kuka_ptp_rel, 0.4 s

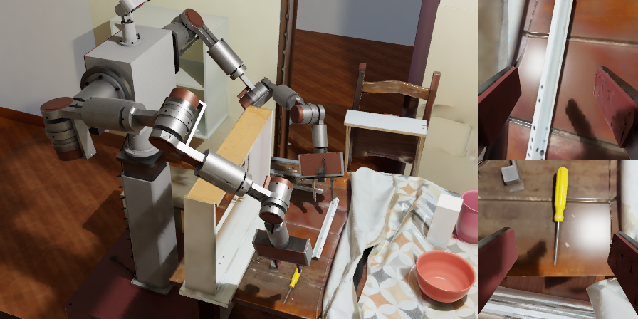R joints 9 82 -63 -48 -7 -48 92, 653 -342 131, 9 38 -92, 100 -4 9, 60. L joints -135 -92 142 -65 -43 65 37, 668 65 87, 25 -49 -84, -97 -17 -18, 53. Camera 906 -1477 1296, -28 78 -56, 94 34 0

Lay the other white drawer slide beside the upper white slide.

R: GRIP(59.3)
L: PTP_REL {A1 7.28, A2 11.75, A3 -3.20, A4 -20.18, A5 3.53, A6 8.58, A7 -18.85}
L: GRIP(53.0)
